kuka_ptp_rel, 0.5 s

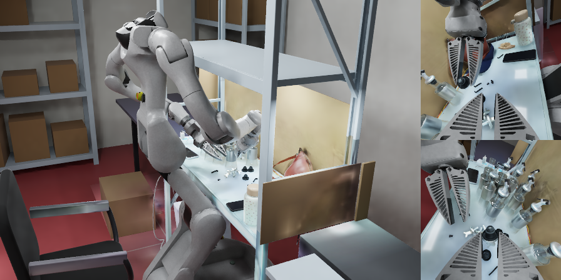R joints -68 -33 -47 -97 -13 -12 50, 433 93 141, 13 70 -70, 95 12 30, 33. L joints 119 48 7 -103 8 -17 -28, 353 133 123, 49 -67 -56, -87 -29 -41, 24. Camera -409 -1583 893, 35 87 -34, 93 -38 0

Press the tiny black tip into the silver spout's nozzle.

R: PTP_REL {A1 -4.31, A2 1.42, A3 6.51, A4 -0.31, A5 7.41, A6 -11.06, A7 -0.57}
R: GRIP(0.0)
L: PTP_REL {A1 -18.02, A2 7.68, A3 12.46, A4 -4.49, A5 17.75, A6 0.44, A7 -16.81}
L: GRIP(25.3)
